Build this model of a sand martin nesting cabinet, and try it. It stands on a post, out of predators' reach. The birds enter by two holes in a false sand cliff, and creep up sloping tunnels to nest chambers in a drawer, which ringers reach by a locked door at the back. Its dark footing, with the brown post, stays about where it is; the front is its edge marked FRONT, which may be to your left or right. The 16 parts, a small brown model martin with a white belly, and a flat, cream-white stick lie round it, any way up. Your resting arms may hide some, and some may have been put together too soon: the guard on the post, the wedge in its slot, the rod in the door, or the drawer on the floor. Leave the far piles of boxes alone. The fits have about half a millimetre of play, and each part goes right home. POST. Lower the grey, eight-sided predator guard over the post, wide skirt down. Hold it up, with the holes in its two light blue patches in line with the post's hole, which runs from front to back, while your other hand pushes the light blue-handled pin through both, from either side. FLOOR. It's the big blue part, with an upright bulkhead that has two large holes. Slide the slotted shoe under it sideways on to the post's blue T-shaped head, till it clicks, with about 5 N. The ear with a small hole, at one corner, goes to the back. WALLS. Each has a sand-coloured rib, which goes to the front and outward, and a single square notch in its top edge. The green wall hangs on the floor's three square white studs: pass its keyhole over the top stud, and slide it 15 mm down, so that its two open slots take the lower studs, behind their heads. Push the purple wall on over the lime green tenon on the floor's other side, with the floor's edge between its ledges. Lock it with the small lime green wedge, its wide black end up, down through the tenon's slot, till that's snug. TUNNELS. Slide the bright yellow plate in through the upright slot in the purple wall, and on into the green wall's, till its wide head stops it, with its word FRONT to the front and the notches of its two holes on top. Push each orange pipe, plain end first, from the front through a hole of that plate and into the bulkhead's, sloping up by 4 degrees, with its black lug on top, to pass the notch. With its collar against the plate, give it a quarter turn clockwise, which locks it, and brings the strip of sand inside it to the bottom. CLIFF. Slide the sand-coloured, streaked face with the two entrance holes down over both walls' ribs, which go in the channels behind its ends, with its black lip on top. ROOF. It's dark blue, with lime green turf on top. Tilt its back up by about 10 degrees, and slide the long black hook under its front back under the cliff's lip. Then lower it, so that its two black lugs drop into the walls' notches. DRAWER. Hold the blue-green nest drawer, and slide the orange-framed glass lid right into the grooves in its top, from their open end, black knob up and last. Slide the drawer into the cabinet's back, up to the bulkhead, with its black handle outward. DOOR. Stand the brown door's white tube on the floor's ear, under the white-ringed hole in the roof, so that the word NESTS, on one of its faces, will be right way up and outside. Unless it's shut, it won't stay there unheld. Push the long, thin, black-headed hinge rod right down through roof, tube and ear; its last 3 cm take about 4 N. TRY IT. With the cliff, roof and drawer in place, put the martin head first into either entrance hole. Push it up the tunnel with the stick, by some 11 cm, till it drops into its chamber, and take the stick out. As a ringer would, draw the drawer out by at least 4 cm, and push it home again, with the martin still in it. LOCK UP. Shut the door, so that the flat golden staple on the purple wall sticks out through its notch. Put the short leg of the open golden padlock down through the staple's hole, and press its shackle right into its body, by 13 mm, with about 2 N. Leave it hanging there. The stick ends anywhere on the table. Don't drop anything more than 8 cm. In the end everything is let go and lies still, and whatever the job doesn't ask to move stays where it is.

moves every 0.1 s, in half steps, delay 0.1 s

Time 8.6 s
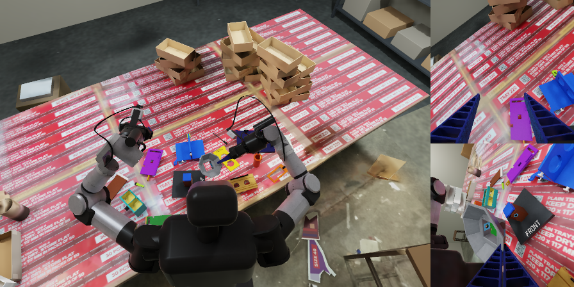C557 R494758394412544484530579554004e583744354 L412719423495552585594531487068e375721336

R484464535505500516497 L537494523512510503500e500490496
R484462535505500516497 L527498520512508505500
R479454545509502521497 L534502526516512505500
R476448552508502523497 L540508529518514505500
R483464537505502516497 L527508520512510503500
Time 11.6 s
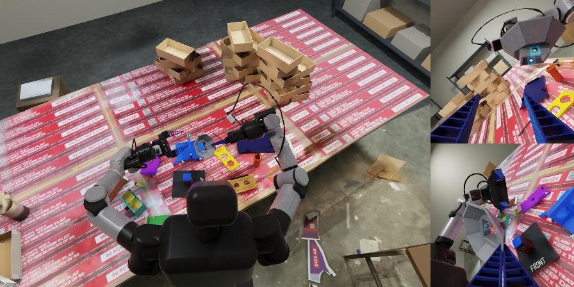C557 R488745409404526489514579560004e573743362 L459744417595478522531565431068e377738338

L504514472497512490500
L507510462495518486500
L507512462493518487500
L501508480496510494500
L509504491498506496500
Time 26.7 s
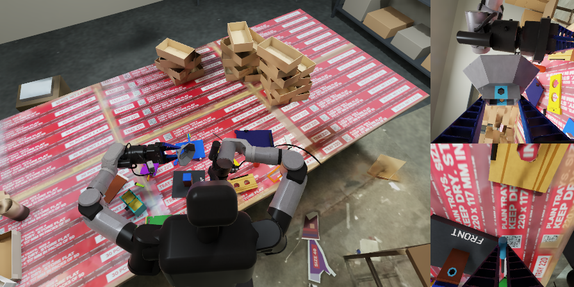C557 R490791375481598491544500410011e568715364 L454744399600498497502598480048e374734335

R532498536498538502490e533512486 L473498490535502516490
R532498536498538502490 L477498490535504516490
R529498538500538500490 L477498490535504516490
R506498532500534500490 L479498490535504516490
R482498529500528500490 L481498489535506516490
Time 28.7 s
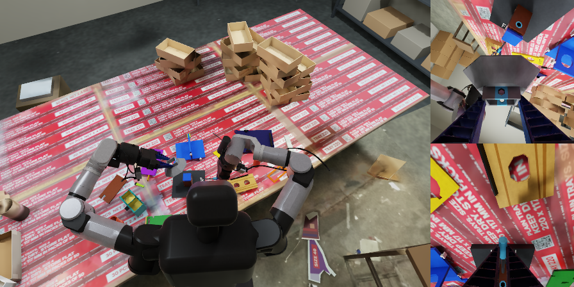C557 R495791387478597499502499400011e574716361 L443753389580560502471536589048e369720324

L526536494527520518490
L533540492527524518490
L535544492525524518490
L537544493525524518490
L535542492525524518490
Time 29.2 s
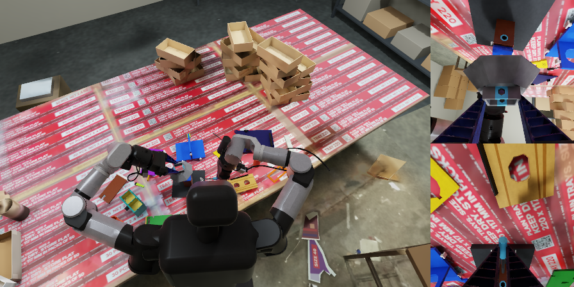C557 R495791387478597499502499400011e574716361 L450763388569572504486508599048e370721326

L523524494513514509490
L514522497508508505490
L510530499510508505490e501526508
L512532495508508505490e501532508
L510520497504504502490
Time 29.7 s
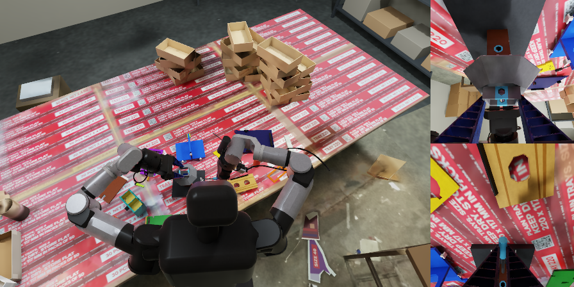C557 R495791387478597499502499400011e574716361 L455772387564577506497495600048e371724329

L506516498
L502516500
L500516500
L502514500
L502512500e502524504
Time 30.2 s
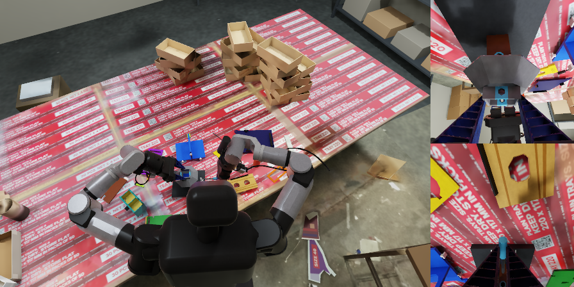C557 R495791387478597499502499400011e574716361 L455775387563577506498494600048e371727330

L502512498e502526504
L502508498
L500508500
L502504500
hold
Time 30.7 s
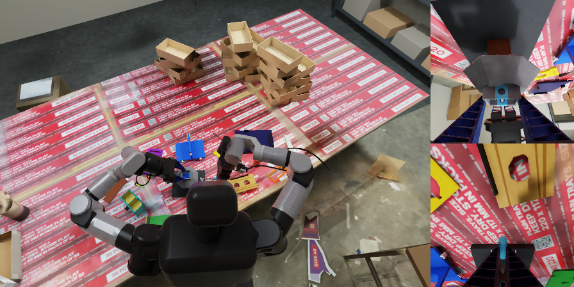C557 R495791387478597499502499400011e574716361 L455778387563577506499494600048e371730330

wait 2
L500506500
L500510500
L500510498
L502508498498500502490
L502510498e504520504
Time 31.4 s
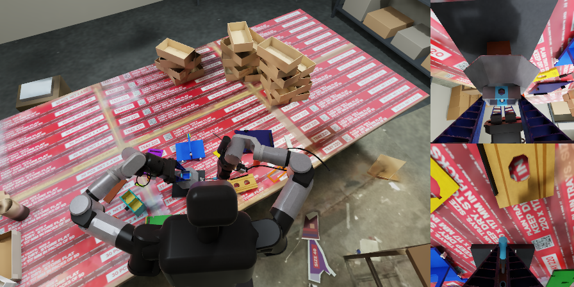C557 R495791387478597499502499400011e574716361 L455780386563578506498494600048e371731330

L500506500e502522502
hold
hold
hold
hold
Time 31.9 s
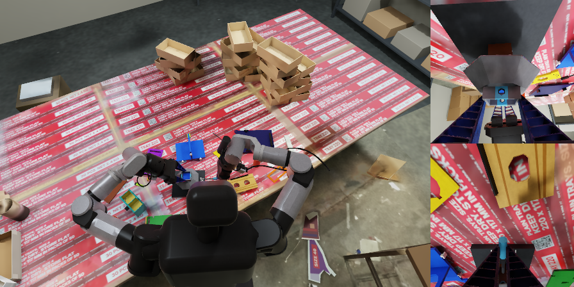C557 R495791387478597499502499400011e574716361 L456781386562578505499495600048e371734331

L502502504
L506502506
L504504502496500504490
L502508502491500507490
L502512502489500509490
L500514500491500509490
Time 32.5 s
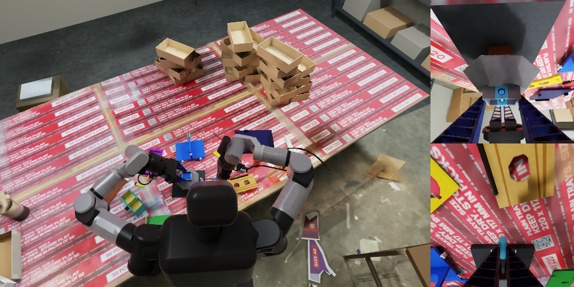C557 R495791387478597499502499400011e574716361 L456783387559581501498500600048e373734334

L500514500496502506490
L500516500
L500518500
L500518500
L500510500
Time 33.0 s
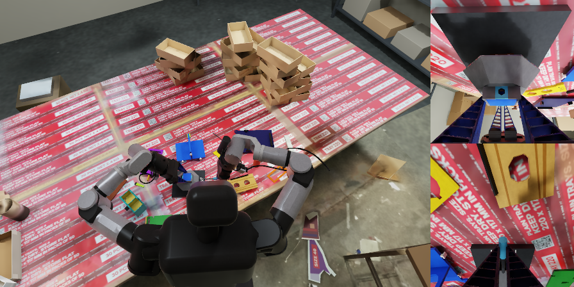C557 R495791387478597499502499400011e574716361 L456787387557582499499502600048e375736336

L500510500
L500512500
L500512500
L500510500
L500512500
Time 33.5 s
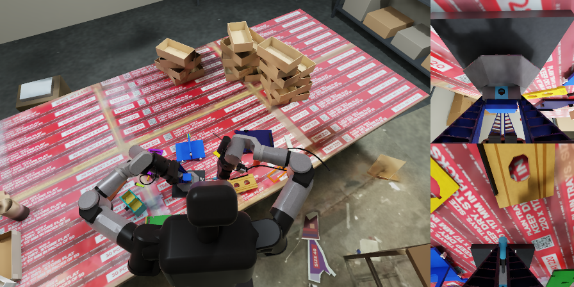C557 R495791387478597499502499400011e574716361 L456789387557582499499502600048e375737336

L500512500
L500508500
L500504500
hold
hold
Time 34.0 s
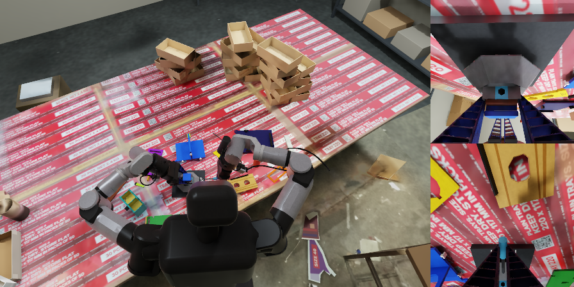C557 R495791387478597499502499400011e574716361 L456790387557582499499502600048e375737336

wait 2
R496500500
R490498501
R486498501
R490500499
R492500499
R490500499
R488500499
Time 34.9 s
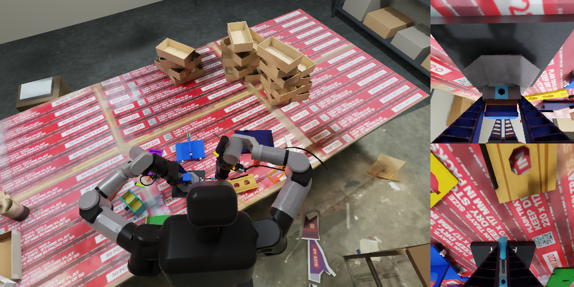C557 R492791387477597499501499400011e572716362 L456791387557582499499502600048e375737336

R492500499
R492500501
R490500501500500498490
R488500499
R492502499
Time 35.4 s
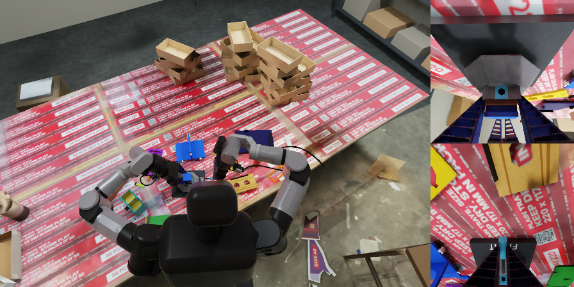C557 R490791387477597499501499400011e570716363 L456791387557582499499502600048e375737336

R494502500
R490500501
R488500501
R492500499
R494502500
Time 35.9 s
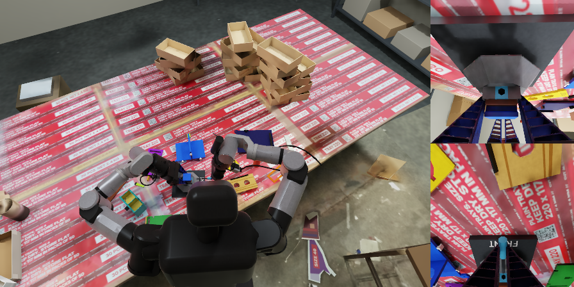C557 R487791387478597499501499400011e568716364 L456791387557582499499502600048e375737336

R492502499
R490500499
R492500499
R492500499
R490500501
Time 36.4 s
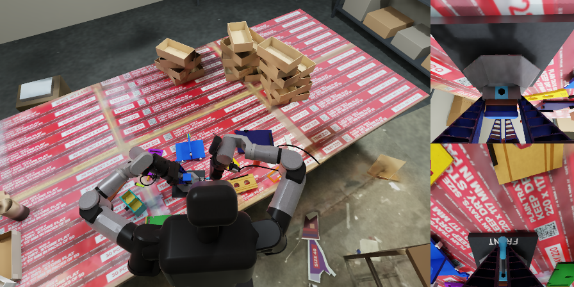C557 R485791387478597499501499400011e566716365 L456791387557582499499502600048e375737336

R488500501
R492502499
R494502500
R492502499
R492500499
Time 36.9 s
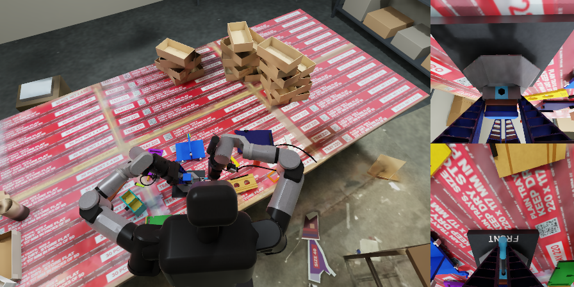C557 R483791387478597499501499400011e564716366 L456791387557582499499502600048e375737336

R492500499
R490500499
R494502500
R494500500
R490500499
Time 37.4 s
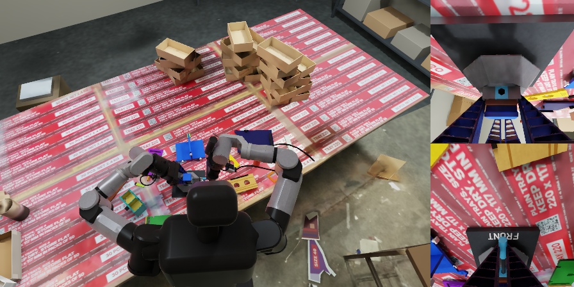C557 R481791387478597499501499400011e562716366 L456791387557582499499502600048e375737336

R492500499
R490500501
R488500501
R488500499
R492500499
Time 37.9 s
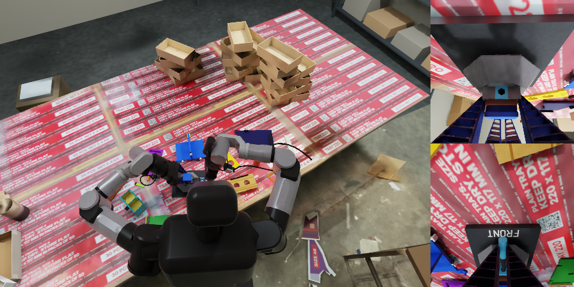C557 R479791387478598499501499400011e560716367 L456791387557582499499502600048e375737336

R492500499
R488500501
R486500501
R492500499
R492500499
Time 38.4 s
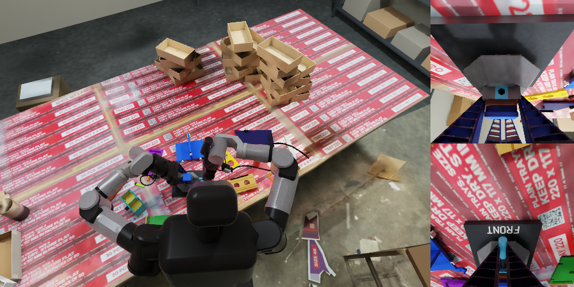C557 R477791387478598499501499400011e558716368 L456791387557582499499502600048e375737336

R490500499
R488500501
R492500501
R492500499
R490500499
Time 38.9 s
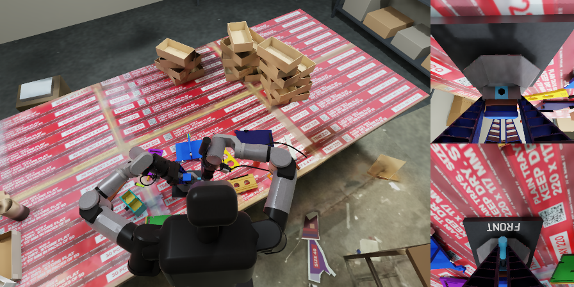C557 R475791387478597499501499400012e557716368 L456791387557582499499502600048e375737336

R488500501
R492500501
R492500499
R490500499
R488500501
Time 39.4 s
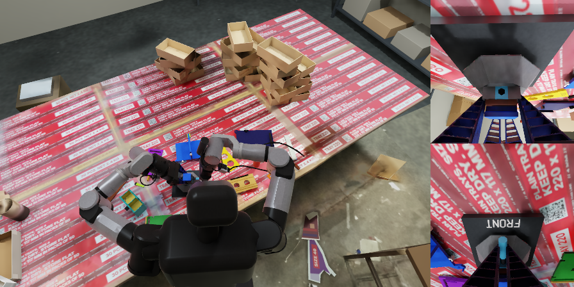C557 R472791387478597499501499400012e554717369 L456791387557582499499502600048e375737336

R492500501
R492500499
R490500499
R488500501e486510505
R492500501e488510503
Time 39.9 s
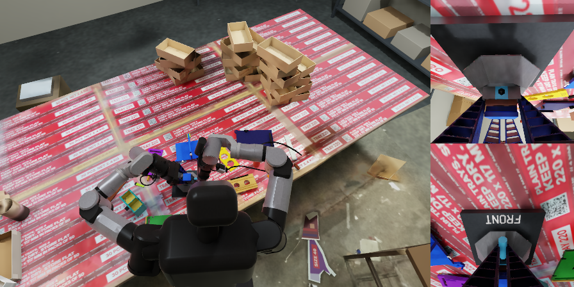C557 R470791387478598499501499400012e552717369 L456791387557582499499502600048e375737336

R492500499
R492500499
R492500499
R492500499
R494500500
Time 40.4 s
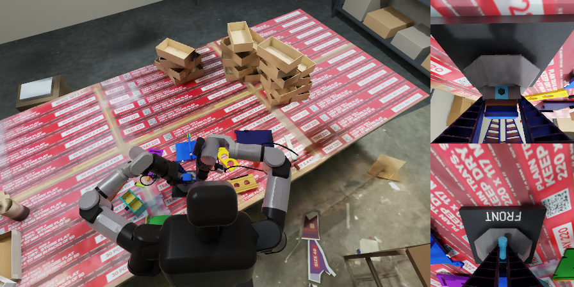C557 R469791387478598499501499400012e551718369 L456791387557582499499502600048e375737336

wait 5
R498500500
R496500500
R496500500
R494500500
R494500500
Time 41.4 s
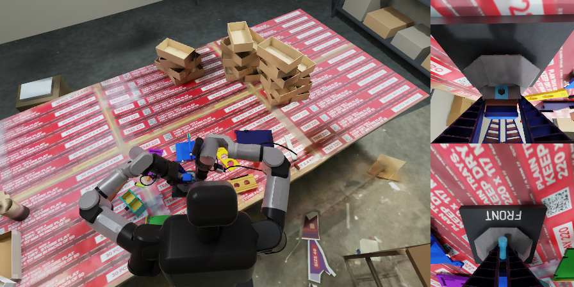C557 R468791387478598499501499400012e550718370 L456791387557582499499502600048e375737336

R500500500
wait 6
R500500500500500498519 L500500500500500500521
R500500500500500498519 L500500500500500500521
R500500500500500500515 L500500500500500500517
hold
hold
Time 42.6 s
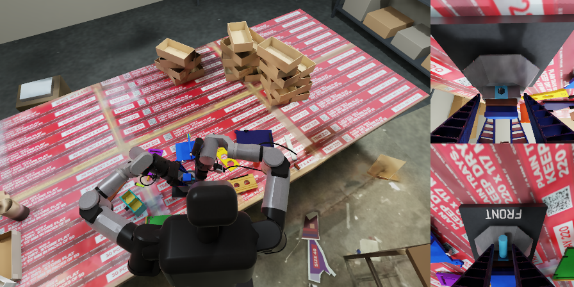C557 R468791387478598499501499400030e550717369 L456791387557582499499502600067e375737335

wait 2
R508484501 L490486501
R514466501 L480470501
R524442502 L468446506500496500465
R534428500 L461432507498492502465
R556426502 L477432518495480508478
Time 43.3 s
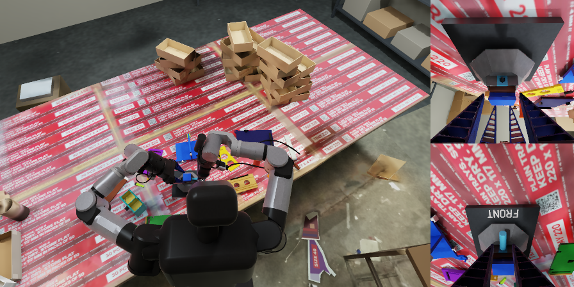C557 R473781387479598499501499400030e555713367 L450781387556583499497503600037e374732335

R572432501 L496438526491468511495
R570446501 L504450524491472511500
R558454500 L503462520493476510500e511454511
R552458500e537496485 L503468518495478508500e511454509
R552456500e535496482 L501470520495478508500
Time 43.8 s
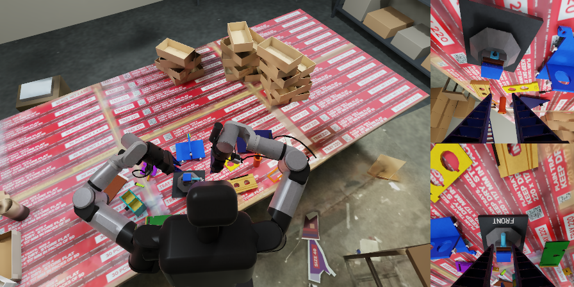C557 R490767387479598499501499400030e568708362 L450769393548587506471510595032e376723337

R554458500 L502474524493476508500
R552458500 L504478524495478508500
R528476500 L506480530495472508500e521466516
R506492502 L508480535493466508500e525460518
L507484541493464510500
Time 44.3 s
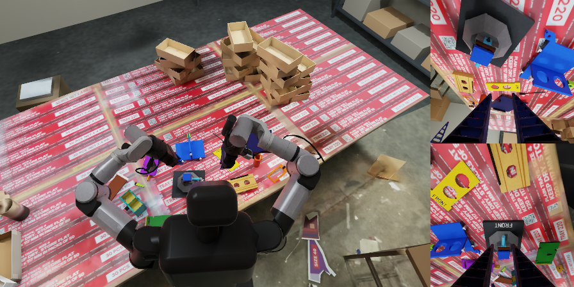C557 R500759387479598499501499400030e574706358 L451764399541591511450512586032e381716341

L509488543495464510500
L509492543495464508500
L507496543495464508500e537468521
L507500545497464508500e539464519
L507502545497464508500
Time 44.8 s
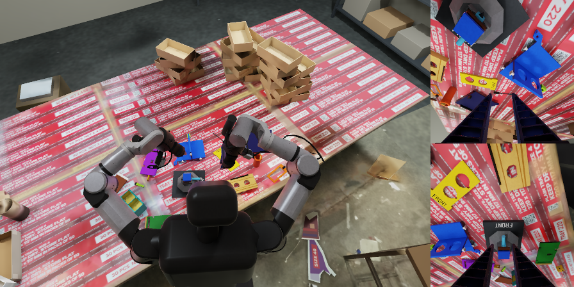C557 R500759388478598499501500400030e574706358 L454762410529594519423511563032e390710347

L507506543497464508500
L507508541497464508500
Re498488496 L507512539500462506500
Re498488496 L505516536502462506500e543476513
R504498502 L506520534502464506500e545476511
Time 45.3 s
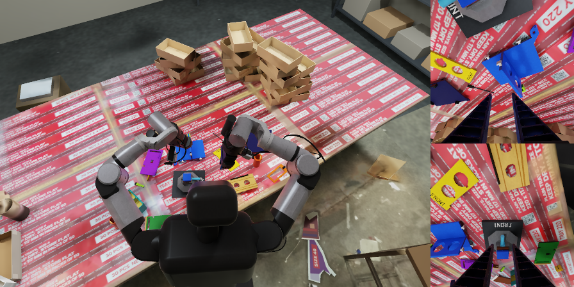C557 R499759387478598499502499400030e574705358 L456764420515596525406507532032e401706353

L502520534502462506500
L502522530502466506500
L502520524502472504500
L503518520502476502500
L499510510502488502500
